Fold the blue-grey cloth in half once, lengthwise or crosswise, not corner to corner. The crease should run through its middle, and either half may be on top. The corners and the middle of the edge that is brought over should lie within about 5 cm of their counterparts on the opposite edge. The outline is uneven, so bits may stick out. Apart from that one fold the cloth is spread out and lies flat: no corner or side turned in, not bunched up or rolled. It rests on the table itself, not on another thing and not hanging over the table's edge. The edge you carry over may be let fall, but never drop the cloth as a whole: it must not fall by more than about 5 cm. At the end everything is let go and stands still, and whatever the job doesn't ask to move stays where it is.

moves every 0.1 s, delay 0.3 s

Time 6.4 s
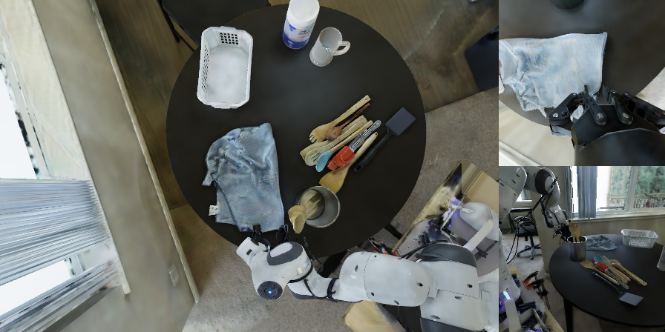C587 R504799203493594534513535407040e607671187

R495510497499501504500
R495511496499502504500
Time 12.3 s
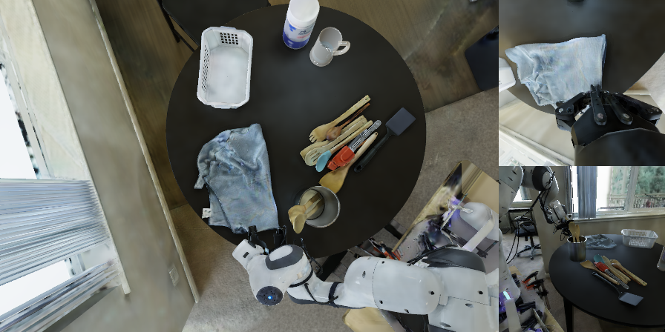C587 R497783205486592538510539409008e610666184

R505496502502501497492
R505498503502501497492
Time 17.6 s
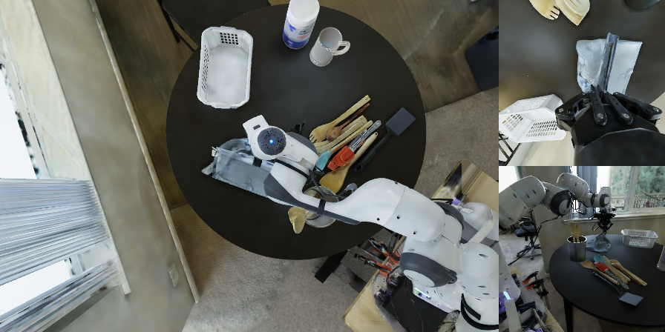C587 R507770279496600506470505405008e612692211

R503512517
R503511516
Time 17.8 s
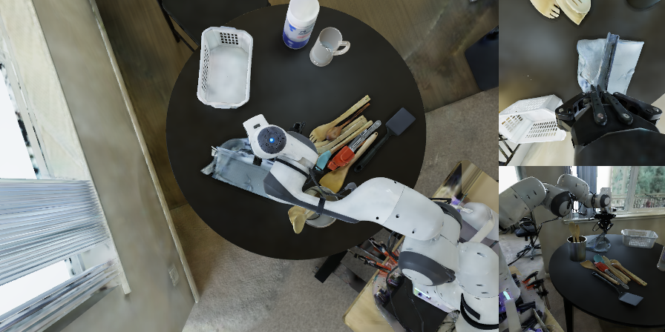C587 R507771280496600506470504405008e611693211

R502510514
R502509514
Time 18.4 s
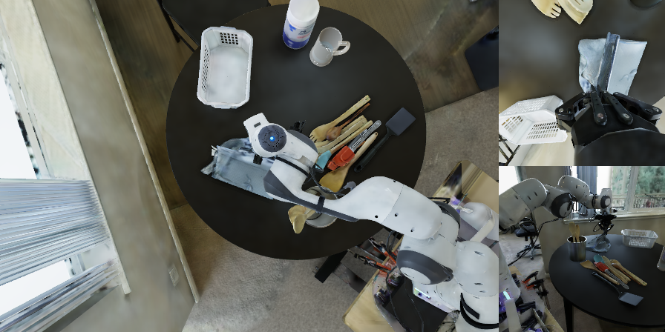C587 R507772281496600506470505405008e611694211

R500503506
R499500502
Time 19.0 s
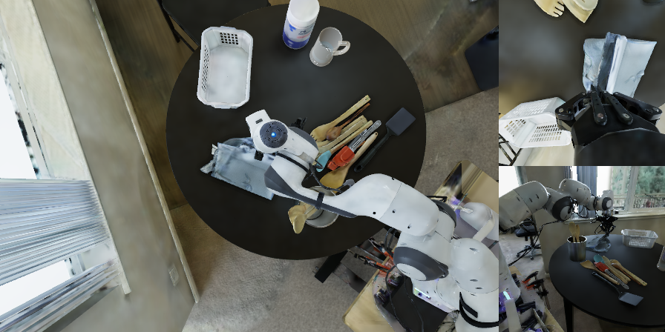C587 R508774284496600507469505405008e611697212

hold
hold
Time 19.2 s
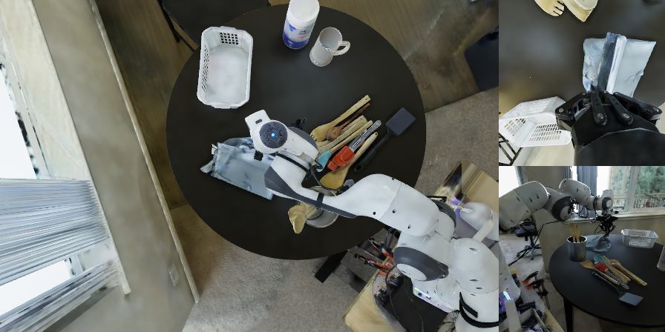C587 R508774284496600507469505405008e611697212

hold
hold
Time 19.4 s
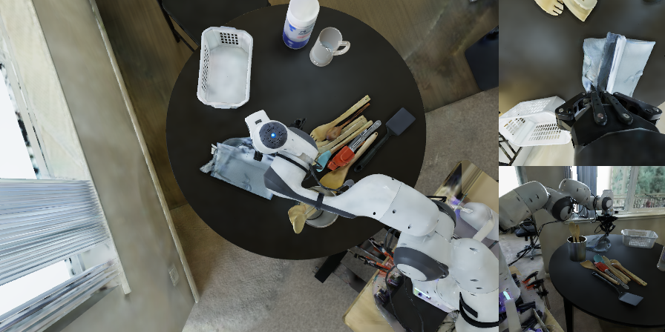C587 R508774284495600507469505405008e611697212

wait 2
R502500499500500500536
R502500499500500500536
R502499499500500499535
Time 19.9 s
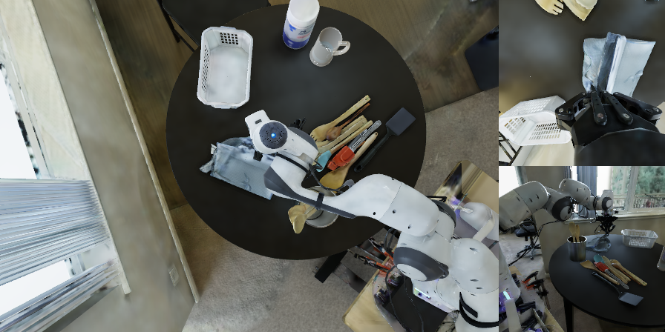C587 R508774284495600507469505405008e611697212

R502498499500500499532
R501498498500500499523
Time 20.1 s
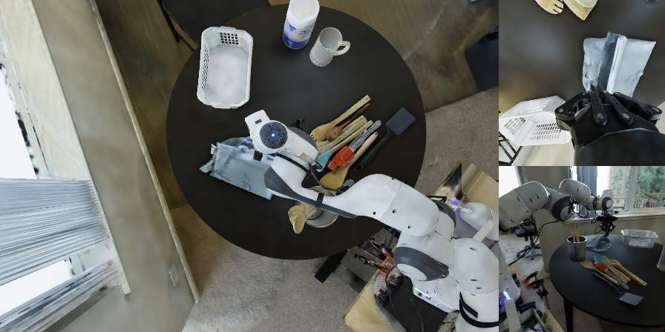C587 R508774284495600507469505405016e611697212

R501498498500500499515
R502499498500500499506
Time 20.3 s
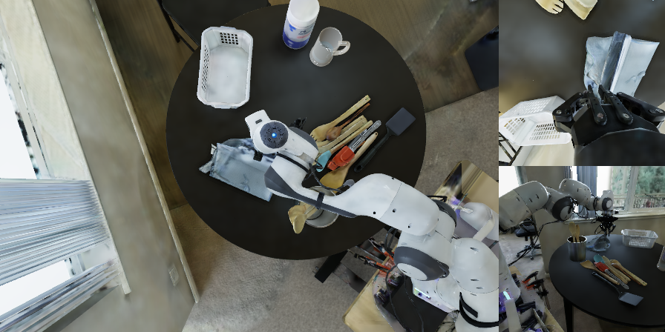C587 R508774284495600507469505405029e611697212

R502500498
hold
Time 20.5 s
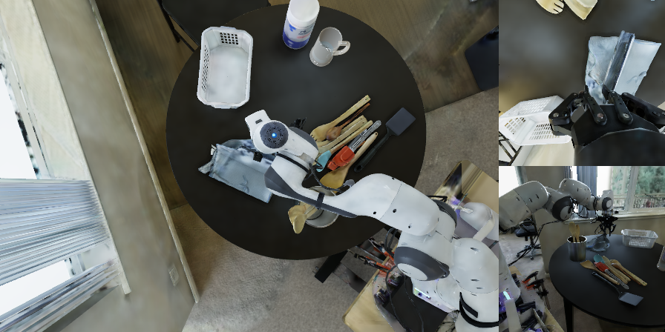C587 R508774284495600507469505405044e611697212

hold
hold
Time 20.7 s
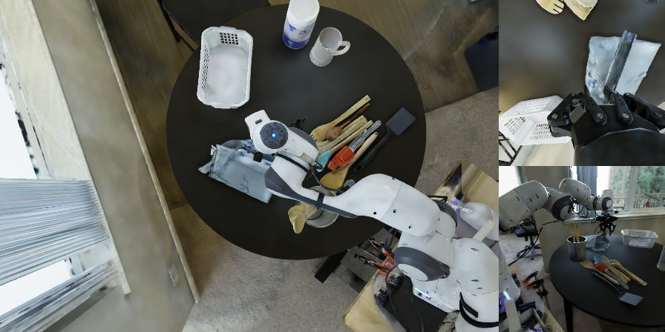C587 R508774284495600507469505405044e611696212

hold
hold
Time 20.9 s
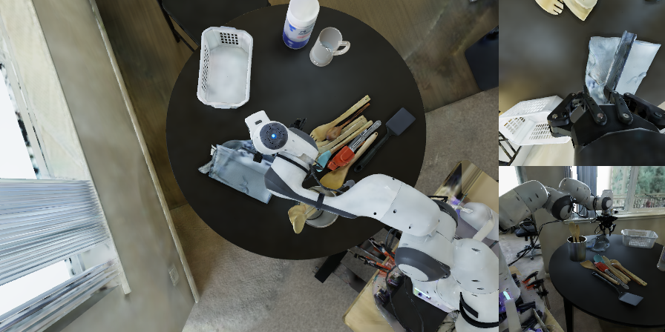C587 R508774284495600507469505405044e611696212

hold
R501486501501500499500
R501473501502500499500
R500458486505500498500
R499447471507500497500
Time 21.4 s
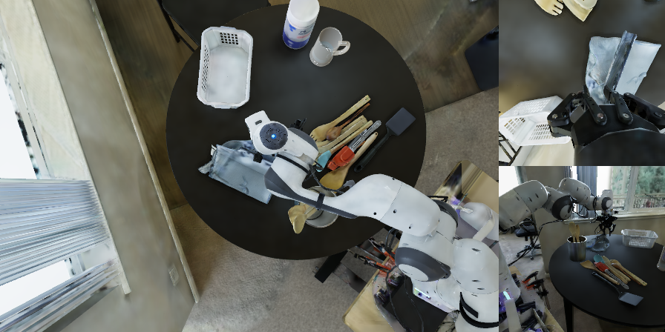C587 R508774284495600507469506405044e611696212

R499453457507500496500
R499461450507500496500
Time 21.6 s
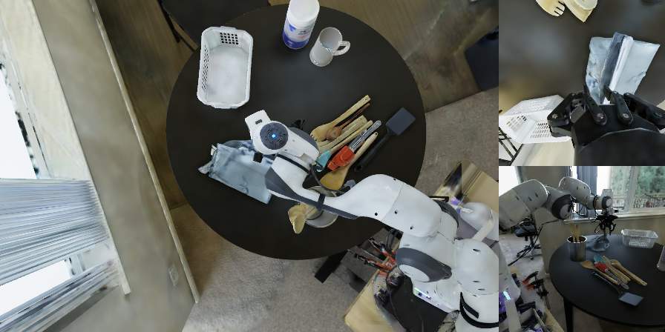C587 R507768283495599510469508405044e612692211

R502472450506500497500
R503480453506500497500
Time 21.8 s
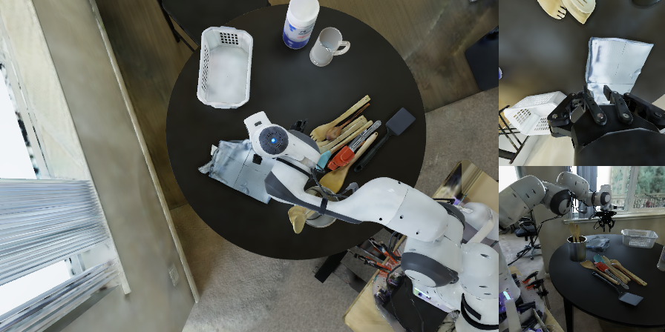C587 R506760277496599513469511406044e613685208

R502484456507500498500
R500485460507500499500
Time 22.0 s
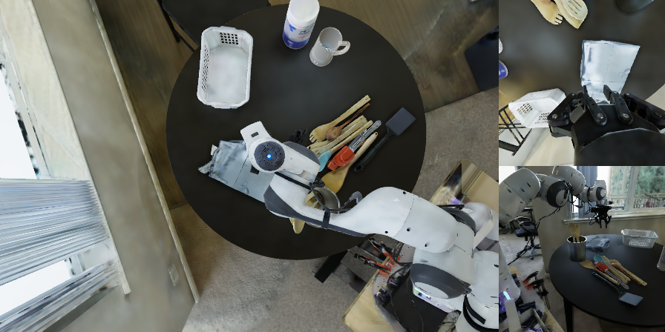C587 R506756271498599515469513406044e614680205

R499489470505500500500
R498489475505500501500
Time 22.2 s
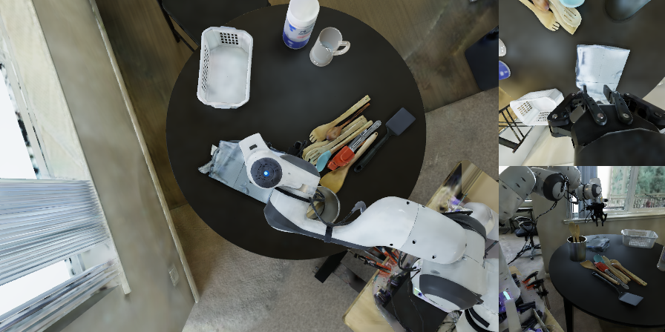C587 R506753264501599517469516406044e615674202

R497490481504499501500
R496491483504499502500
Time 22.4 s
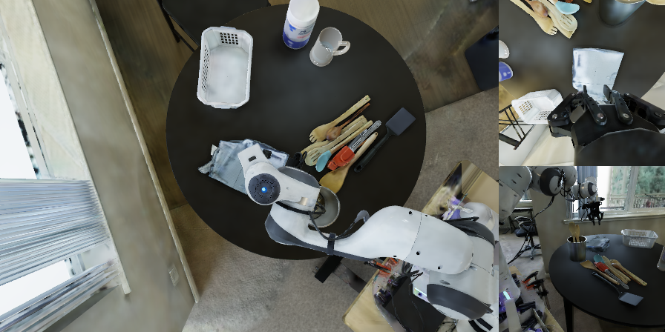C587 R506751258502598519469519407044e616670199

R494492485504499502500
R493493487503499502500
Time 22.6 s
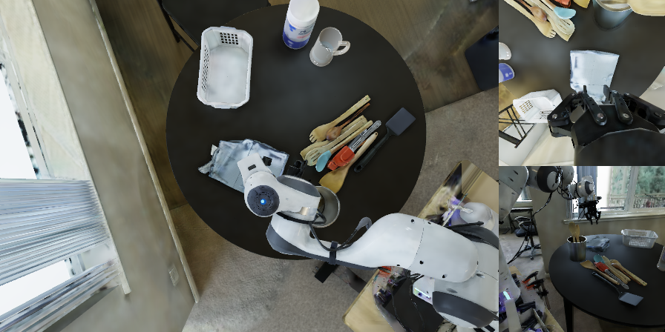C587 R507750254503598520469520407044e617667197

R492493489503499502500
R492494491503499502500
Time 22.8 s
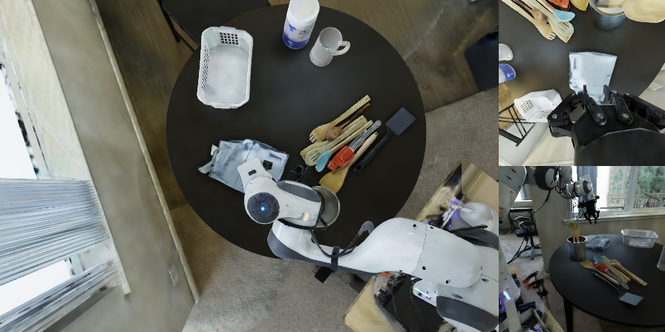C587 R507749251503598522469522407044e617665196

R492494492503499502500
R491494491502499502500
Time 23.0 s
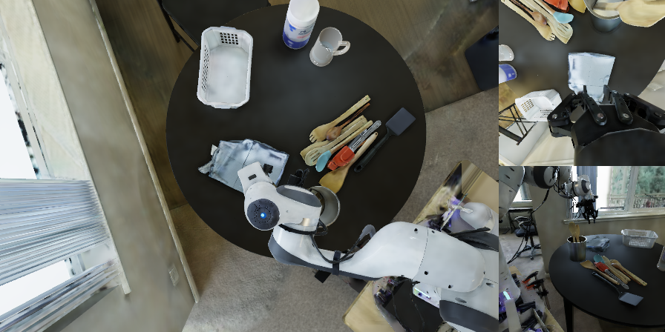C587 R507748250503597522469522408044e618664195

R491494491502499502500
R491495494502499502500
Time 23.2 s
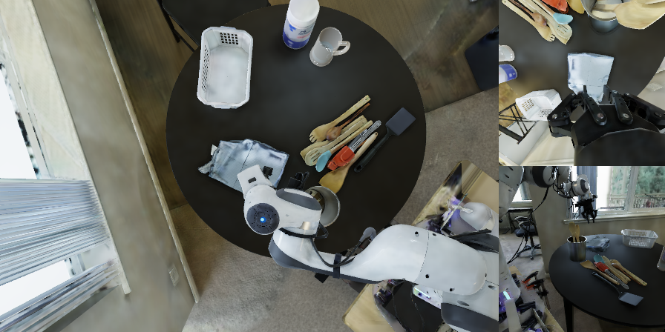C587 R507748248504597523469523408044e618663194

R492496497
R492497499
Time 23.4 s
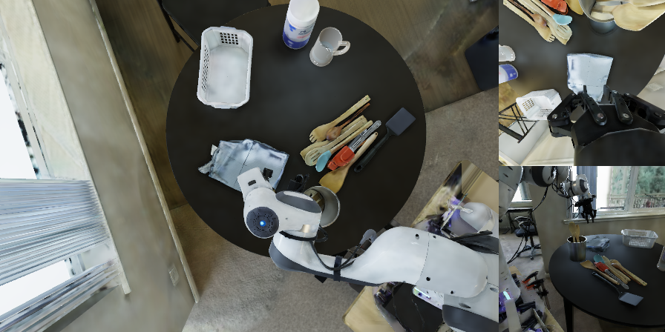C587 R507747247504597524469524408044e618663193

R492497500
R492497500
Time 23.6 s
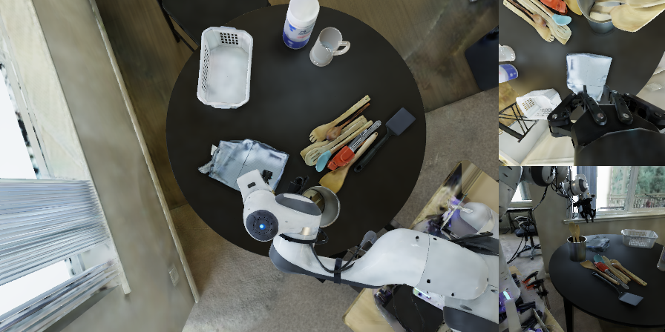C587 R507747246504597524469524408044e618663193

R492498500
R493498500
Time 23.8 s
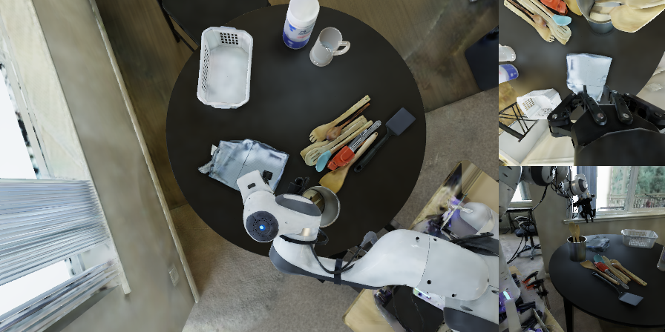C587 R507747246504597524469524408044e618663193

R495499500
R497500501
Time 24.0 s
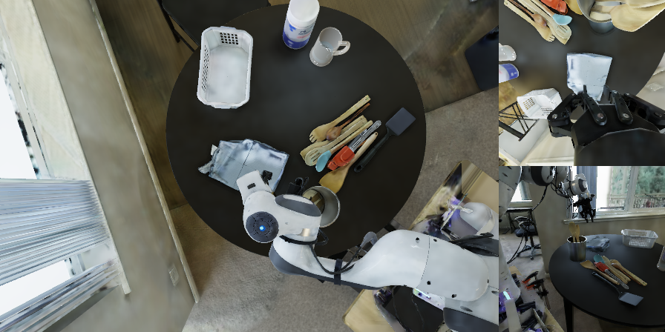C587 R506746246503597525470525408044e618662192

R498500501
hold
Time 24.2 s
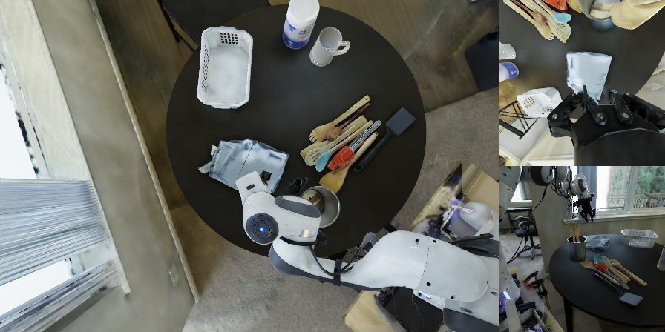C587 R505746246502597525470525408044e618662192

hold
hold
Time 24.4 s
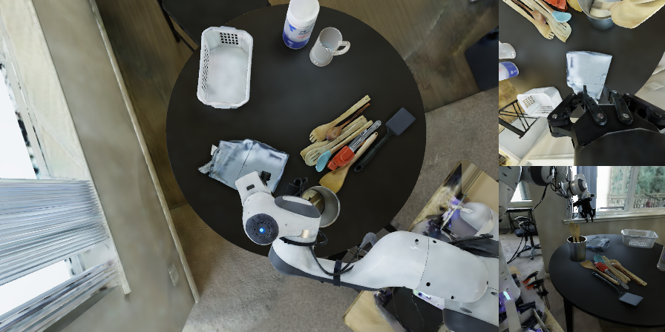C587 R505746246502597526470525408044e618663192

hold
hold
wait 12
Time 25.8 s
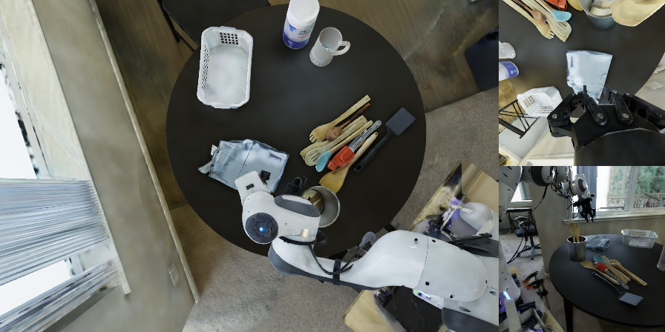C587 R505746247502597525469525408044e617663192

done
